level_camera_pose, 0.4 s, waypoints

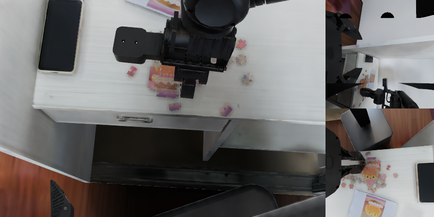R 50 768 246, 0 100 0, 11 0 99, 14. L -227 640 52, -14 26 95, 99 2 14, 108. Camera 797, 0 97 25, 100 0 0
R512692312500600500511500599014 L443660263486526595599502514108

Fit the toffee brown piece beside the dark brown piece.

R510694312500600500511500599011
